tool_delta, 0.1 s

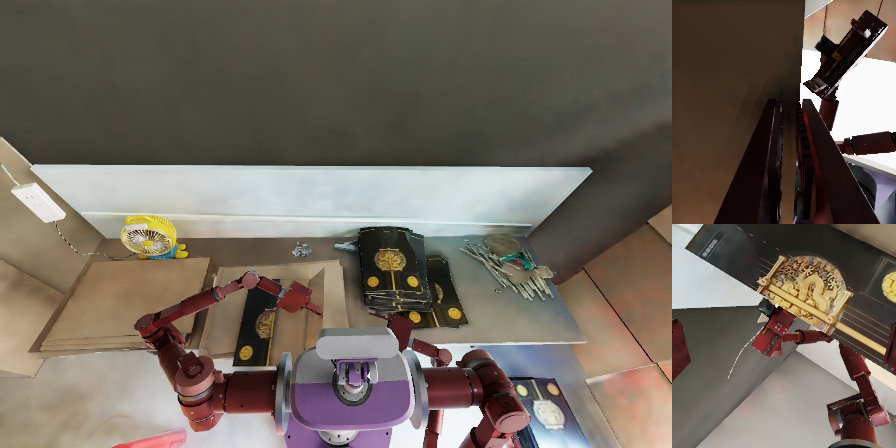R 157 1057 339, -93 2 37, -31 46 -83, 92. L -39 1032 389, 86 43 -27, 45 -89 -1, 6. Camera 1224, 2 78 63, 100 -3 0

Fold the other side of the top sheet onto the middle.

L497498491493500502494
